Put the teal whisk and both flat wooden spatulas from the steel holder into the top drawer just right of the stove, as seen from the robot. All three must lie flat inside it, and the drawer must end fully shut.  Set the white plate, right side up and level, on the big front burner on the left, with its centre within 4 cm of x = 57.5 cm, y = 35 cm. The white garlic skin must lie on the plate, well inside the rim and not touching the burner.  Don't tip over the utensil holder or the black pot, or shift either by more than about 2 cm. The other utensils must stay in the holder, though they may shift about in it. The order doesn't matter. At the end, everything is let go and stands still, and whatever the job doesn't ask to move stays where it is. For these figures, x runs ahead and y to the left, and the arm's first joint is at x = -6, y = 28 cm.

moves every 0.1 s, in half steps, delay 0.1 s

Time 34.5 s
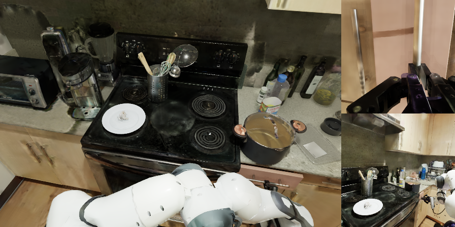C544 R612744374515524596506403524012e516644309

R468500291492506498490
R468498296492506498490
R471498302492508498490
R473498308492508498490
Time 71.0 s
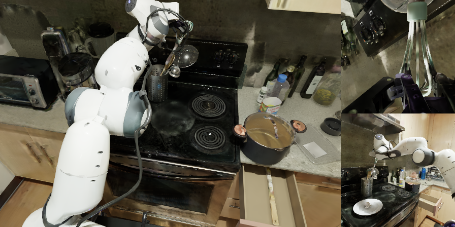C544 R520609504563550560447471580026e457603352

R510488510
R506480506
R502480501
R498484499
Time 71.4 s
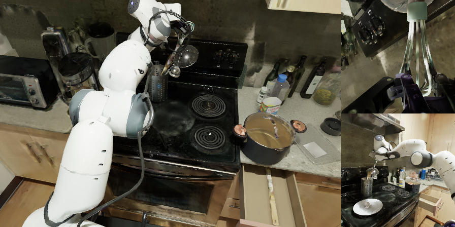C544 R522609506563550560447471579026e458606354

R496492498
hold
R498504499
R499504497
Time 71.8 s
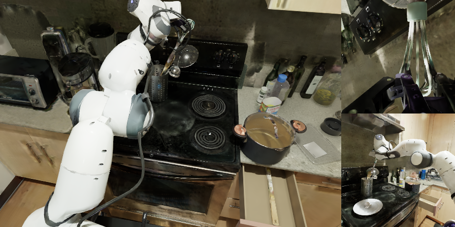C544 R522607506563549561447470579026e458606354

R499504497
R499504497
R499504497
R499504497
R498504499
R498502499
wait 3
R492498489495498502490
R485494481490496506490
R475488459481494515490
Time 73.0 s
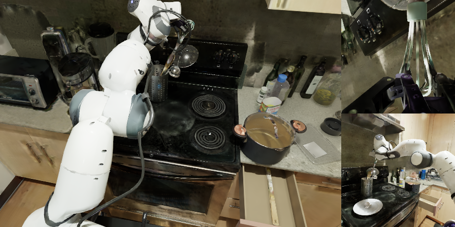C544 R521608506562550560447471579026e458606354

R465482438473494520490
R470478404464498524490
R475480379460502524490
R495492349455514521490
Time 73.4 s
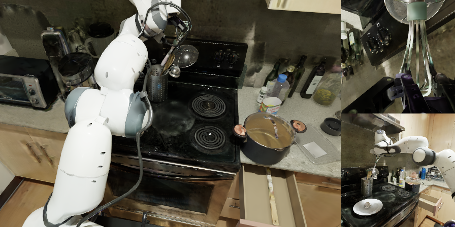C544 R517607498555564553448477582026e457602351

R514504332453522515490
R536518321454532509490
R551528318457540504490
R569534319461546497490
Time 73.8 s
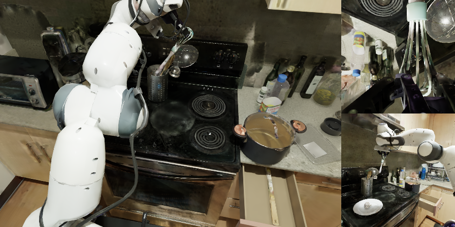C544 R518608475554579529459494591026e456594344

R580536320464550492490
R584534320465554485490
R586530321465556481490
R585528323466558479490
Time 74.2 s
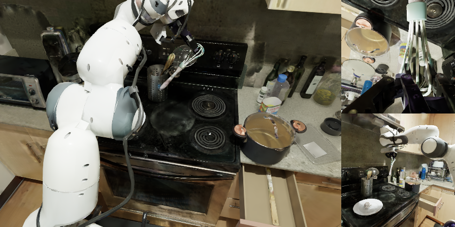C544 R530615446557582494484518597026e455590339

R583524327467556477490
R582526328469556477490
R581526330470556475490
R582528333473556474490
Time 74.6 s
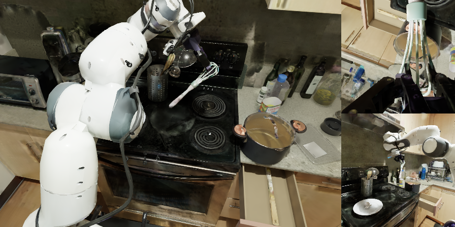C544 R540621423556576467508535593026e456588337

R583530336475554475490
R583536338478554474490
R585540339481554472490
R588546343484554471490
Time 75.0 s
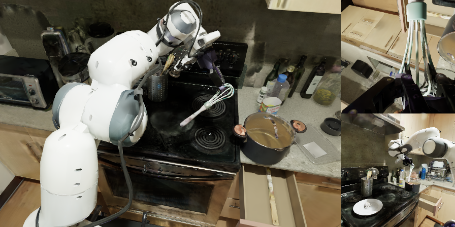C544 R551628399548565442535546581026e459588335

R588552347485554469490
R588558354490556467490
R589564362492556464490
R590572369498554462490
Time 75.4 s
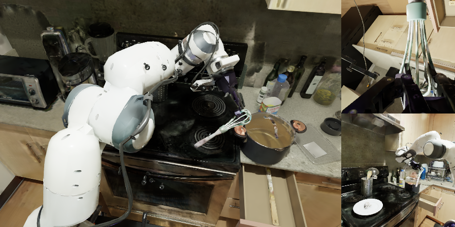C544 R564639372533556424563547562026e465590334

R589580373503554461490
R591592383512554457490
R593602391520552454490
R594610399526550453490
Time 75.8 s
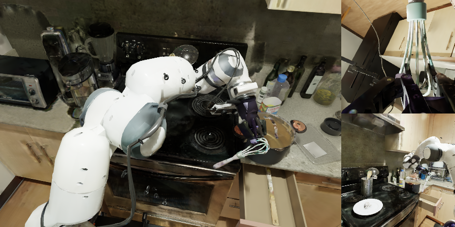C544 R575653351518553417585535541026e473593333

R595614401529550450490
R593622412534550450490
R592630418536550451490
R586642438542548457490
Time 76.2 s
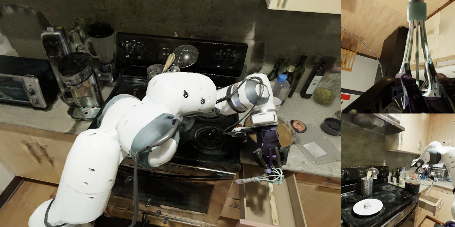C544 R585669337509561421596515523026e480597331

R581652455545546459490
R570660484552542467490
R561666506556538473490
R548668533561530481490
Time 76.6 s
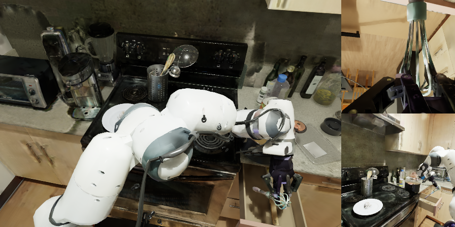C544 R595696329501579439600497499026e489602327

R538670552565526485490
R529668568568522489490
R525666575568518492490
R524654570566514492490
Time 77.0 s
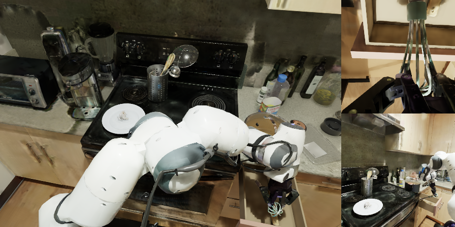C544 R598722337498595469599497486026e497607323

R522646560563510493490
R523628546557508492490
R522614535550506491490
R521592525542504489490
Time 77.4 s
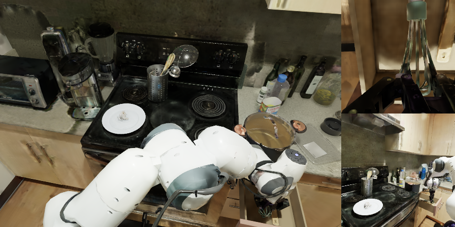C544 R599744344498600498598502481026e503613317

R521574520536502488490
R519550515528502490490
R518534512521502491490
R518516510514502492490
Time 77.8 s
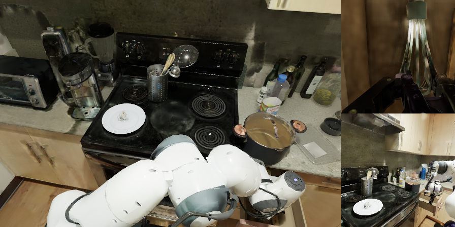C544 R599753346500599512598502480026e508618313

R518506510509502491490
R516500509506502494490
R515498506506502494490
R514498503504502493490
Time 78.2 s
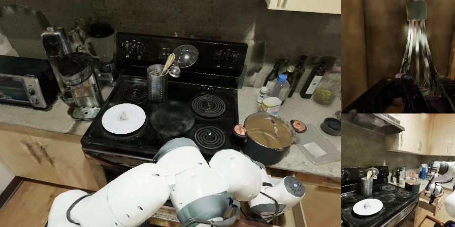C544 R599755347501599516598502480026e509619311

R515498501503502495490
R512500500
R507502499
R504502500
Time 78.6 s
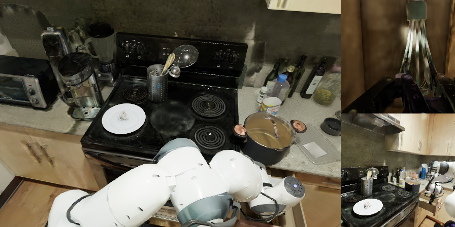C544 R601754347503599517598501480026e509619311

hold
hold
hold
R502500501500500500536
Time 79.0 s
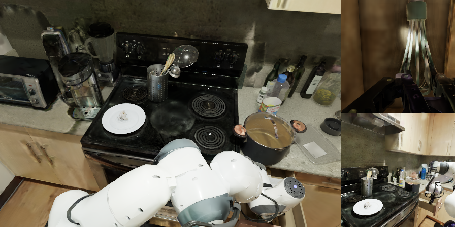C544 R601755347503598517598500479026e509619310

R502500501500500500536
R502500501500500500536
R502500501500500500526
R502484501500500500516
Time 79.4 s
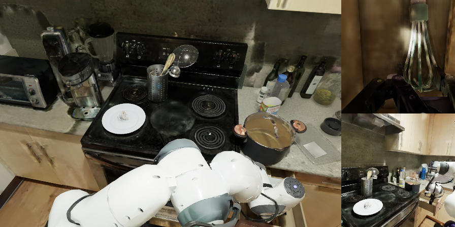C544 R601755347503598517598500479055e509619310

R502470501500500500507
R503448499503502499500
R501428498504506500500
R504416493517518502500
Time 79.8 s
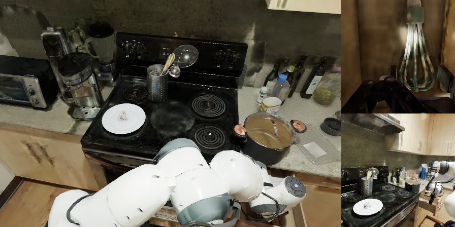C544 R603751347505598518598499479062e509618309

R500410487529530505500
R499412477540542506493
R500416470546548507493
R501420469550552504489
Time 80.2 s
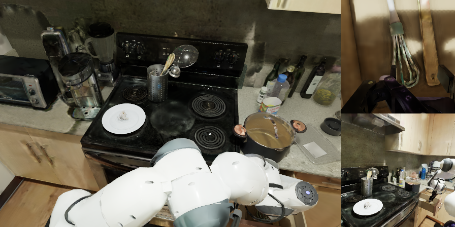C544 R607741347509594532593503464059e507613304

R502424471550552504495
R497430469549552506493
R491434466550552509500
R482440454550552513494
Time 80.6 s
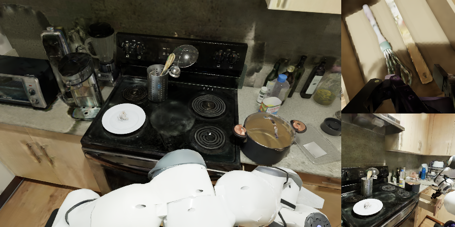C544 R611731342520583553579518442048e506609291

R474446443548552517500
R460456423546548525495
R447464410547546530500
R434476400548540537495
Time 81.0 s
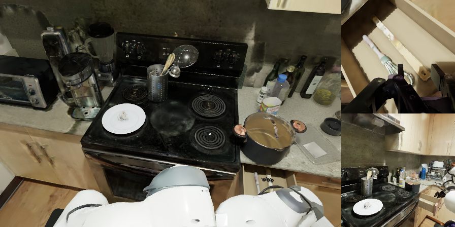C544 R612725333531569565559540430042e503606279

R427484396550536541500
R431500405554530548500
R438514416556526551500
R455536437556520556500
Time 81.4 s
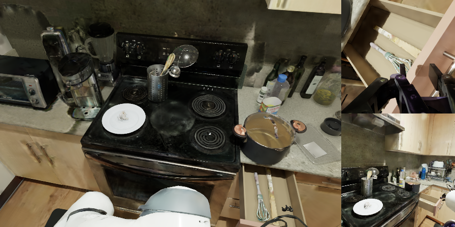C544 R603724314532556577533569436038e500606266

R470558454560514558500
R488576475557508554500
R499586486554502552500
R507584504544498544500
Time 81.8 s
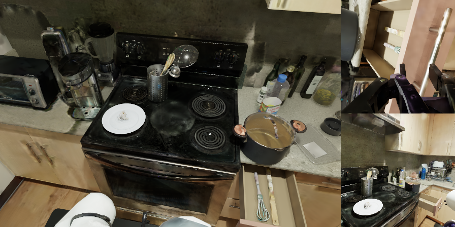C544 R599731307528541587512588454038e502614259

R512576520536496538500
R513558539526494528500
R513544552516492520500
R510530553508492515500
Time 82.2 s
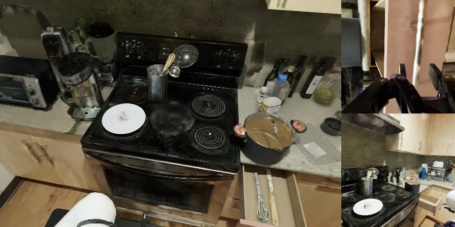C544 R600741310524529593498596471038e507630255

R507518549503492511500
R503508531501494510500
R500504516500496509500
R500504504500496509500
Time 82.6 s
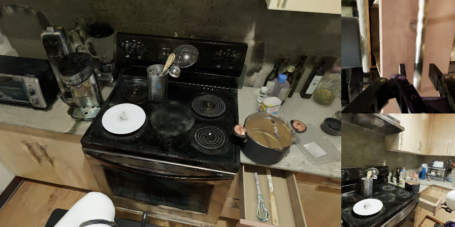C544 R602744316522527594497596473038e510634257

R497506501500498509500
R496506500500498509462
R495506502500496509462
R495506502499496506466
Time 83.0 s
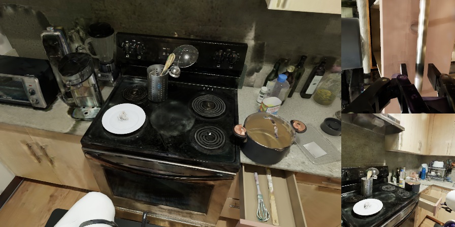C544 R602743316522527594496596473030e510635257

R495506502500496504476
R494502503501496503486
R494500503499496502488
R494500503499496502488
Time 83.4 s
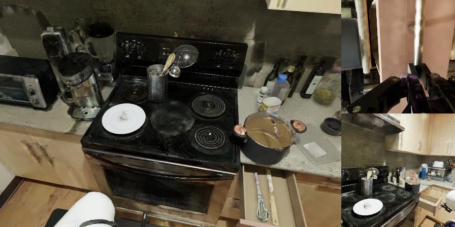C544 R602744316521527594494596473013e510635257

R494500503499498502488
R494500503
R494500503
R494500503
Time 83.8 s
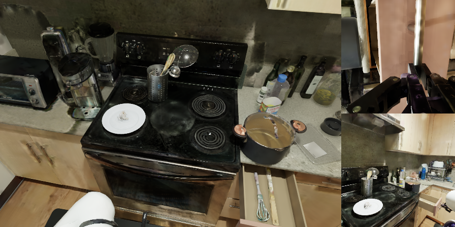C544 R602744316520528594494596473013e510635258

R494500503
R494500503
R497500514
R499500527
R504500552
R509500575
R517500612
R522500639
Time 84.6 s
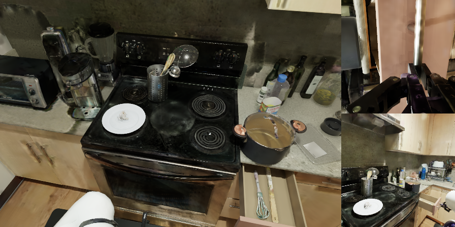C544 R603744320519529594494596472013e511635260

R527500663
R530500676
R531502681
R531502681
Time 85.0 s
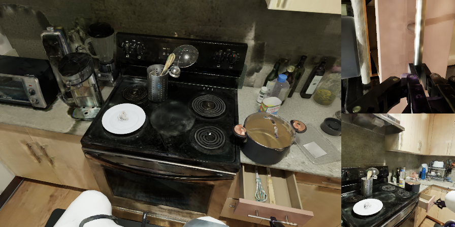C544 R608744344519530593494595470013e515637271

R530502676
R528502670505502498490
R527502656507502499490
R524502645507502499490
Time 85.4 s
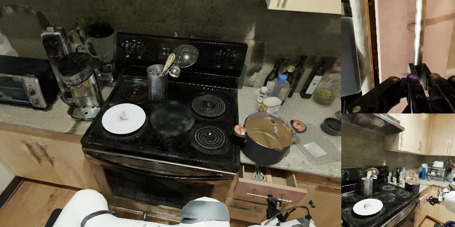C544 R612744365519531593494595470013e518641282

R520502627507502499490
R518502614507502499490
R514502592507502499490
R511504576507502499490
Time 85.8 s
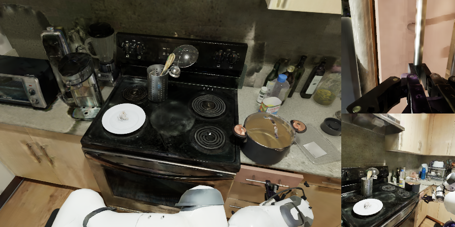C544 R616744381518531593494595470013e519646292

R506504560507504499490
R504504548505504498490
R501504539505504498490
R501504535504504500490
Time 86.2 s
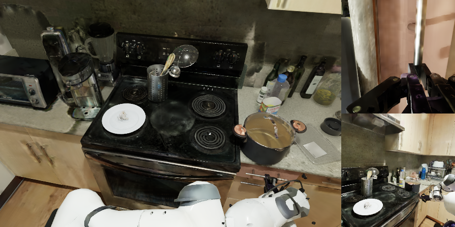C544 R617744389518530594494595470013e519650297

R501504532504504500490
R501504532504504500490
R501504532504504500490
R501504532504504500490
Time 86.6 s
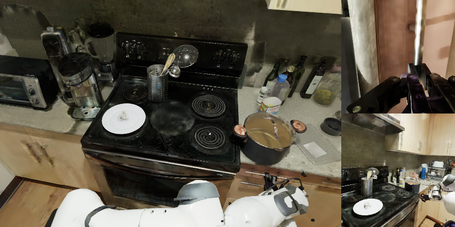C544 R618744391518530594494595471013e519651298

R501504532504504500490
R501504532
R501504532
R501504532
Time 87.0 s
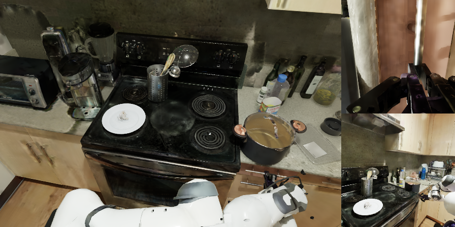C544 R618744393518530594494595471013e518652299

R501504532
R500504534
R502504538
R502504542
R502504542
R502504542
R502504542
R502504542
R502504542
R502504542
R502504542
R502504542
R498504524
R494504506
R494504506504504500524
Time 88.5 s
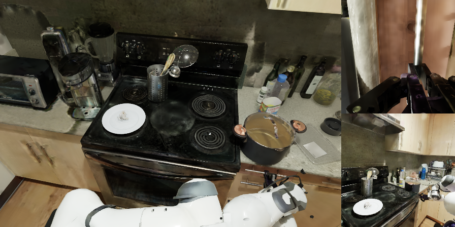C544 R618744393518530594494595471013e518652300

R494504506504504500524
R494504506504504500523
R504502497504504497513
R512494474504506497500
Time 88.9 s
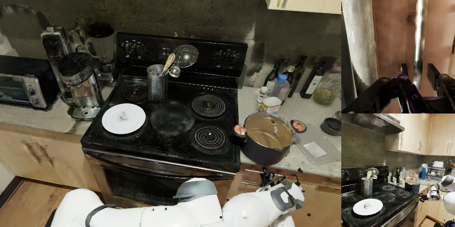C544 R615745396516529594493596471035e518652300

R512488457502506496500
R503478431502506496500
R491470411
R482458395502502496509
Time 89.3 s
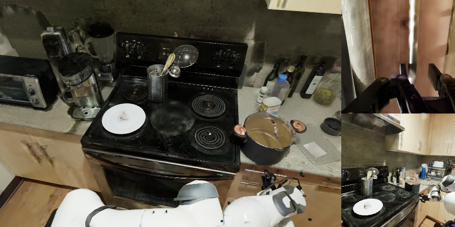C544 R617745390519529594493596472036e519651296

R474448384501500498509
R470448392501498498513
R467452405499498497507
R468464430496498498508
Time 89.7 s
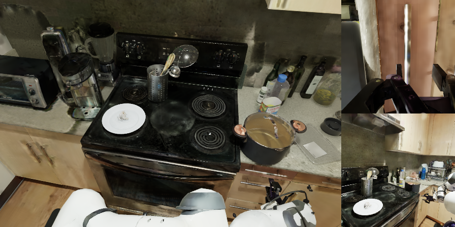C544 R616740375520526594493596474053e518644288

R470472450
R475480470
R480484482
R487486486
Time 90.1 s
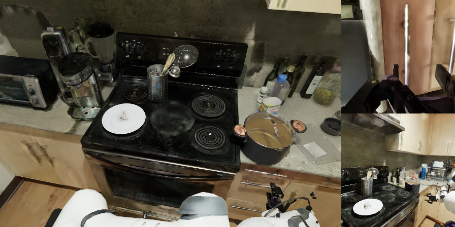C544 R614738370520527594493596474056e518639283

R492488486
R494488485
R496488486
R495488488
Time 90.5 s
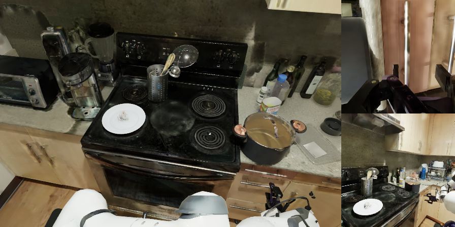C544 R613738369520528594493596473056e517638283

R498490492
R497494496
hold
R498502504
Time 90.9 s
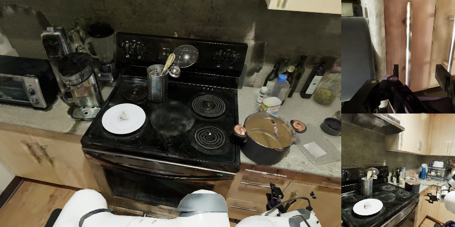C544 R612736368520528594494596472056e517636283

R500504504
R501504503
R504502502
R504502502
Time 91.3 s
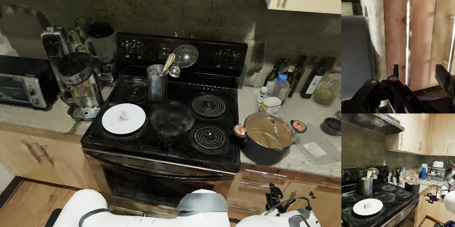C544 R612736368519528594494596472056e517635283

R504502502
R504502502
R504502502
R504502502
R504502502
R504502502
R504502500
R504502500
R504502500
R504502500
R504502500
R504502500
R504502502
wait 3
